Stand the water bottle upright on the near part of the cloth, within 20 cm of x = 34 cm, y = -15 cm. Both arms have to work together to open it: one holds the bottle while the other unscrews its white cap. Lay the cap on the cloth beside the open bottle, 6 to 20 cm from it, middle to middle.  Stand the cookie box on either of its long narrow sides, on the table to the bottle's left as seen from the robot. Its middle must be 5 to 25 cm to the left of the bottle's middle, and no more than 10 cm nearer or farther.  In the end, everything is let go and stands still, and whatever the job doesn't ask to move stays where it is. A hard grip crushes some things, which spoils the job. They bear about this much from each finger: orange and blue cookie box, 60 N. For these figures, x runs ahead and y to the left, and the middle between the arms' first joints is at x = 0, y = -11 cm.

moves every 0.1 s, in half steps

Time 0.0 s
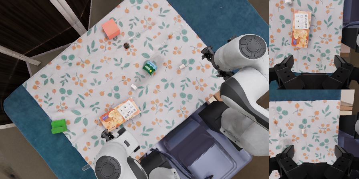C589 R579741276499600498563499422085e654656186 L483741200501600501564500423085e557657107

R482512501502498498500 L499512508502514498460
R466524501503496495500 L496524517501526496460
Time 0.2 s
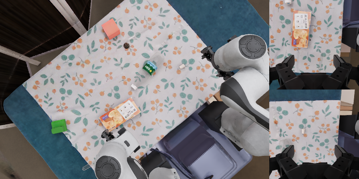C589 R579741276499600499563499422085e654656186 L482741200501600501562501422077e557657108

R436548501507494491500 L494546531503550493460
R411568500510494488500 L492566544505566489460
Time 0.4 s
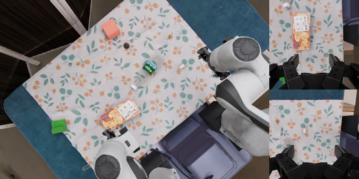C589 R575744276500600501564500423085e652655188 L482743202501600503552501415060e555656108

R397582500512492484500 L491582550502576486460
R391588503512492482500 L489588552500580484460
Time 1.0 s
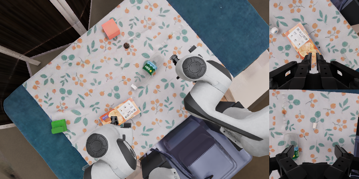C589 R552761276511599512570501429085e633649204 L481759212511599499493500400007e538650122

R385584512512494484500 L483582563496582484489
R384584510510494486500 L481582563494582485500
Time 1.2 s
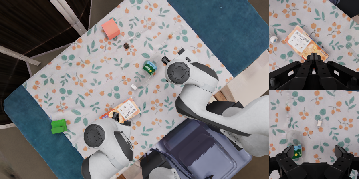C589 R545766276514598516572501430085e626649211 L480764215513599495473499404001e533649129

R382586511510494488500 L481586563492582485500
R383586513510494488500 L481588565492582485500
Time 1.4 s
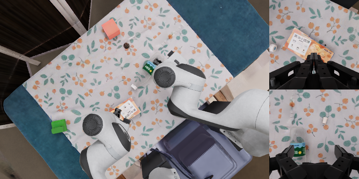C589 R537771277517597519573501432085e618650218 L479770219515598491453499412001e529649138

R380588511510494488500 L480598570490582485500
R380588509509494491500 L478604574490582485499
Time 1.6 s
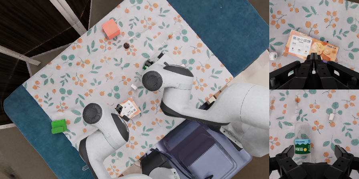C589 R532776277518596522575501434085e612652223 L479774222515598487440498420001e526650145

R394580509507496491500 L479598568490572487499
R410568509507498491500 L480590561490562489499
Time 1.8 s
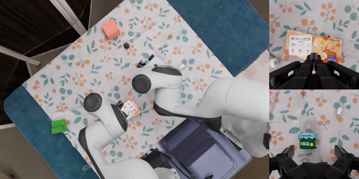C589 R522783277519595524577501436085e604656231 L477782227515597480423499436001e522652156

R443544510505502493500 L484564545493540493499
R467524509503502493500 L488538530495524497499
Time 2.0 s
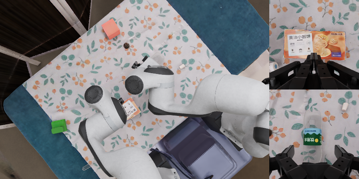C589 R517786277520595524577500436085e599659234 L477787230514596477417499444001e520655163

R485510510503502495500 L490520518498512498499
R495502509503502495500 L493508509500508498499
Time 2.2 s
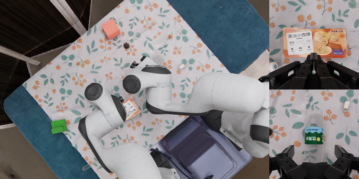C589 R516787277521595524577500436085e598660236 L476788232514596477416499446001e519656165

R499500506 L495506505
R501500506 L496506503
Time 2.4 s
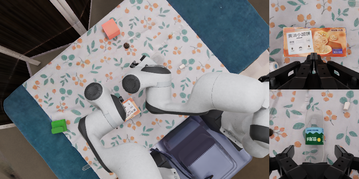C589 R516787278521595525576500436085e598660236 L476788232514596477415499447001e519656165

R501502504 L496506501
R500504502 L498506500
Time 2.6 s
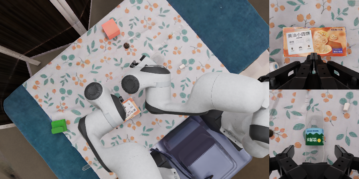C589 R516787278522594525576500435085e597660236 L476788232514596477415500448001e519656165

R500504500 L498506500
hold
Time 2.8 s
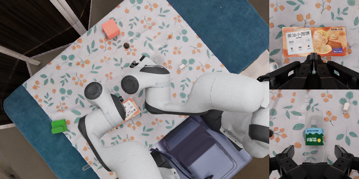C589 R516787278522594525576499435085e597660236 L476788232514596476414500448001e519656166

hold
hold
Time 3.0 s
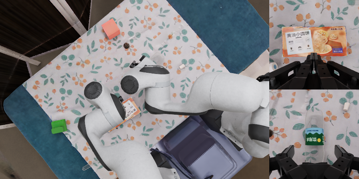C589 R516787278523594525576499435085e597661236 L475789232514596476414499448001e519656166

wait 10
R502510502 L500520500
R504522501 L496542501
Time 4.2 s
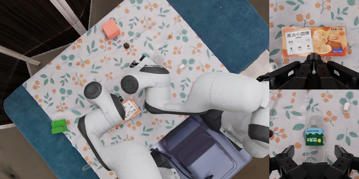C589 R516787278523594526576499435085e597661236 L475789232514596476414500448001e519657166

R507542509 L496560501
R510562513 L495574505
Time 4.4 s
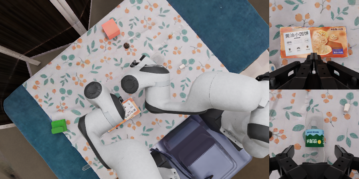C589 R517789279523594526576499435085e596661237 L475792231514596475414499448001e518657168

R510578517 L495574509
R510584517 L497568508
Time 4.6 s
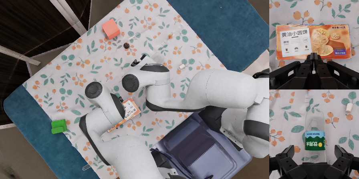C589 R518794281524593526576499435085e594663239 L475797231514596474414499448001e517659171

R510580515 L497560508
R508574511 L495552511
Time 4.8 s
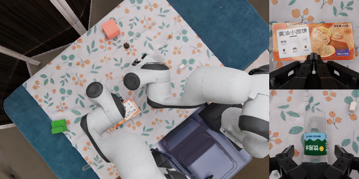C589 R520800282524593526576498435085e592665241 L475801231515595474414499448001e516660173

R507562507 L497544508
R505554505 L499540506
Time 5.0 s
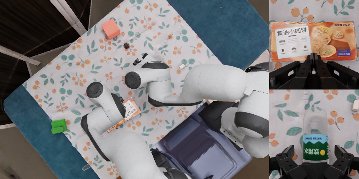C589 R521804283524593526576498435085e591667243 L475802231515595474414499448001e515661174

R505544503 L497538507505498503499
R506538501 L497540505505498503499
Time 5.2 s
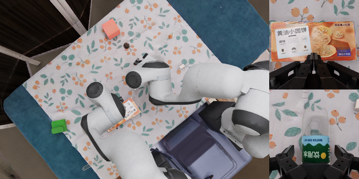C589 R521806284524593526576498435085e590668244 L475802231515595474414499448001e515661174

R506530497 L490540516507498505499
R505526495 L483540525507498505499
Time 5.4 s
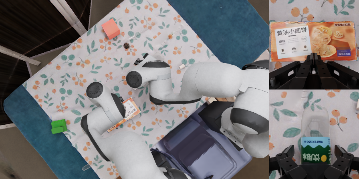C589 R522808284524593526576498435085e589669245 L475802231515596474414499448001e515661174

R503518493 L477542536507498507499
R501514494 L472542544507498507499
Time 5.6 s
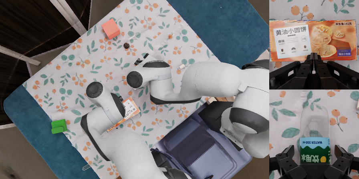C589 R522809284524593526576498435085e589669245 L475802232514596475414499448001e515661174

R499510494 L472544544505498505499
R499508494 L477546538502498502499
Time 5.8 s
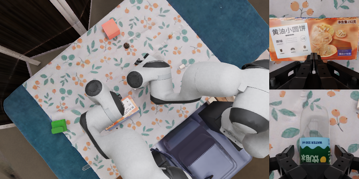C589 R522809284524593526576498435085e589669245 L473802235513596476414499448001e515662176

R499508494 L480550531
R499508494 L486552526498498498499
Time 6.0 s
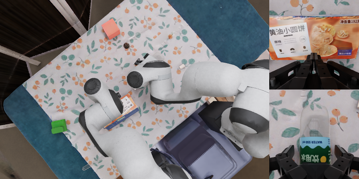C589 R522810284524594526576499435085e589669245 L471802237513596477414499448001e514663177

R499508494 L489552520493498497499
R501506496 L492550515491498495499
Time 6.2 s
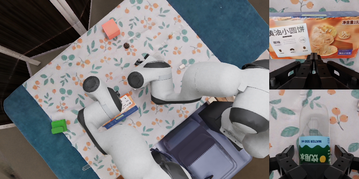C589 R522810284523594526576499435085e589669245 L470803239513596476415499448001e513665179

L494548515495498497499
L494546513502498500499
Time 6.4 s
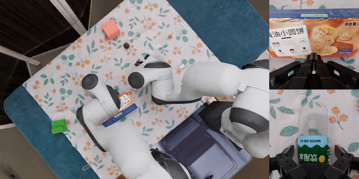C589 R522811283523594526576499435085e589669245 L470804240514596475415499448001e512666180

L495542511
L497538510
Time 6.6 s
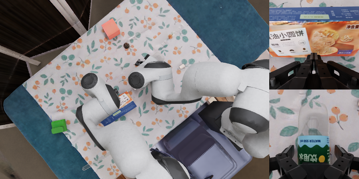C589 R522811283522594526576499435085e589669245 L469804241514596476415499448001e512667181

L497536510
L496534513
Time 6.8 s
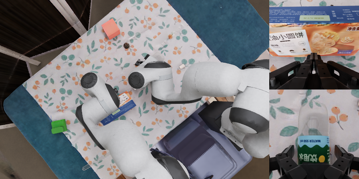C589 R522811283522594526576499435085e589669245 L468805242513596476415499448001e512667181

L494532515
L492528517
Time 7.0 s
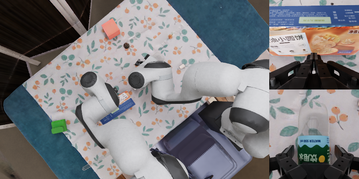C589 R522811283522594526576499435085e589669245 L468806243513596476415499448001e511668182

L496526513
L497522510
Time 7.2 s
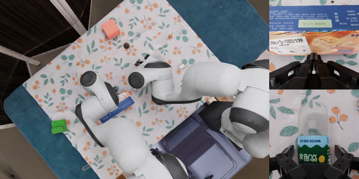C589 R522811283522594526576499435085e589669245 L467807244513596476415499448001e511669183

L499518506
L501516506
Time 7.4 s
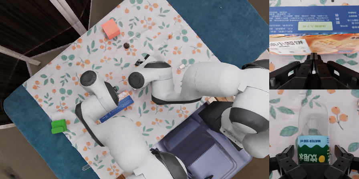C589 R522811283522594526576499435085e589669245 L467807244513596476415499448001e510669184

L501514504
L501514504
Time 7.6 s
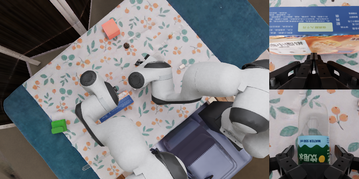C589 R522811283522594526576499435085e589669245 L467807244514596476415499448001e510669184

L501512504
L501510504
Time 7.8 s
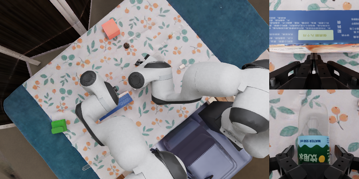C589 R522811283522594526576499435085e589669245 L468809244514596476415499447001e510670184

L498506502
L499500504
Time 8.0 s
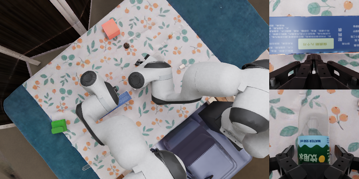C589 R522811283522594526576499435085e589669245 L468809244514596476415499447001e510670185

L498496502
L498496502
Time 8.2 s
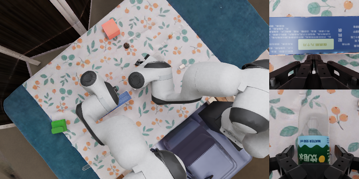C589 R522811284522594526576499435085e589669245 L468809244514596476415499447001e510670185

L498496502
L498496502
L498496502
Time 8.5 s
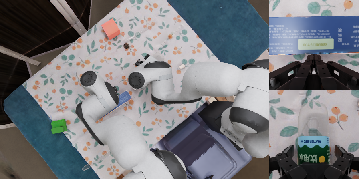C589 R522811284522594526576499435085e589669245 L467809244514596476415499447001e510670185

hold
hold
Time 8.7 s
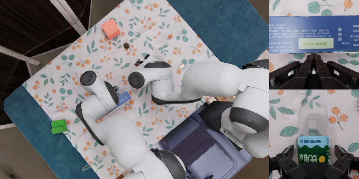C589 R522811284522594526576499435085e589669245 L467809245514596476415499447001e510670185

hold
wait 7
R500500500500500500460 L493490511500500500540
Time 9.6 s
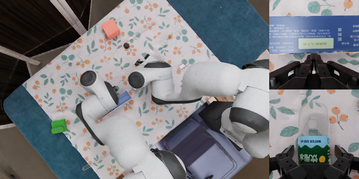C589 R522811284522594526576500435083e589669245 L467809245514596476415499447003e510670185

R500500500500500500460 L485482524500500500540
R500500500500500500460 L482454529502492502540
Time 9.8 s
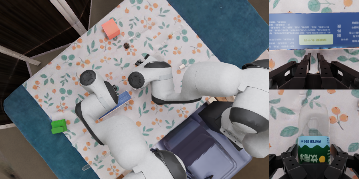C589 R522811284522594526576500435067e589669245 L466808247513597478415499447017e510670185

R500500500500500500460 L482430529505484503540
R500500500500500500460 L486410518507476505540
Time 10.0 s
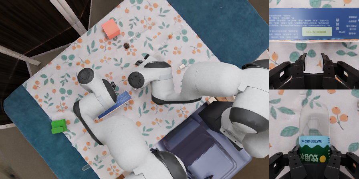C589 R522810284522594526576500435050e589669245 L464803250513597480416500445034e510669183

R500500500500500500460 L491394509507472507540
R502502498500500500460 L498388500507464507536
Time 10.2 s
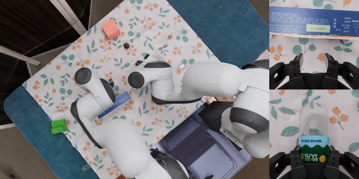C589 R522810284522594526576500435047e589669245 L463796252512598484420500440050e511666180

R502502498500500500460 L505390493507460507527
R502476498496500503460 L517406479505450505519
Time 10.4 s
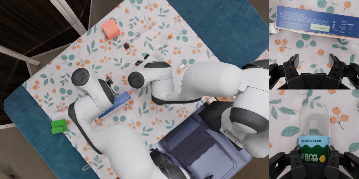C589 R522810284522594526576500435047e589669245 L462787253511599488426500433067e513663176

R502448498493502505490 L528422468503440506510
R498408488478504519490 L537436462501434504500
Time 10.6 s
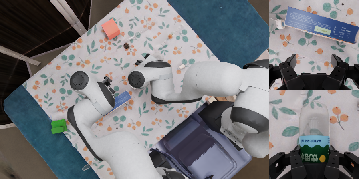C589 R521808284521595524576500434047e591668245 L463781252510599492437500423074e515660171

R499374480464504531490 L541442460501432504500
R502372469454504543490 L541444462501430504500
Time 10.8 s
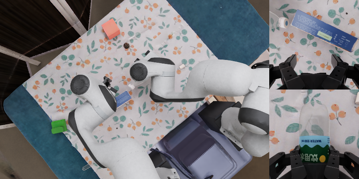C589 R519801282513598513574499433047e596664244 L465777251511599494450500413073e517657167

R509386464450504549490 L539442464501430506500
R514408456449504552490 L537442464501430506500
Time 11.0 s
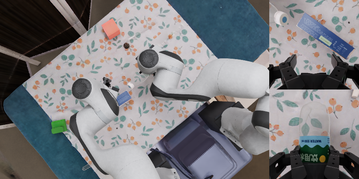C589 R518792280500600498573498431047e603660241 L467772249510599496466500406073e520655163

R513424452449506554490 L535442465501430506500
R509442448451506555490 L533444465499430508500
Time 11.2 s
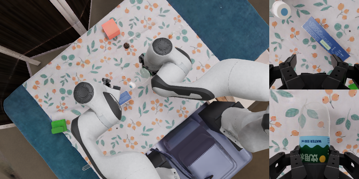C589 R518787277486598483571498430047e608657239 L469768248510599499483501402073e522653158

R505454449452506557490 L533444463497430508500
R503468449454506557490 L531444461495430511500
